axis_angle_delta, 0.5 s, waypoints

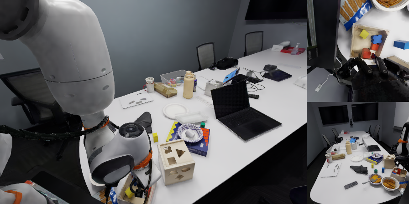R 246 -209 82, 0 0 -100, 97 24 0, 46. Camera 33 -380 683, 76 35 -55, 38 -92 -7

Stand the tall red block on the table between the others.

position: 1.1 -0.2 -0.8; rotation: -0.01 -0.02 -1.00 9.1; gripper: 4.6
